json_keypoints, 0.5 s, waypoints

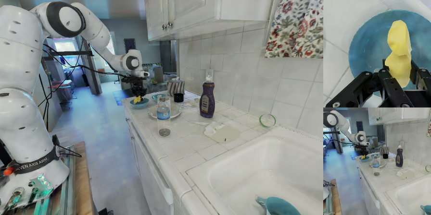R 556 313 57, -2 0 -100, -49 87 1, 33. Camera 217 -602 376, 46 80 -38, 85 -52 -7
{"arm": {"points": [558.2, 312.8, 176.6, 569.3, 289.6, 56.4, 543.4, 336.0, 56.8]}}

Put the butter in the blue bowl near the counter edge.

{"arm": {"points": [564.1, 314.5, 152.6, 576.0, 290.8, 32.6, 550.4, 337.1, 32.6]}}
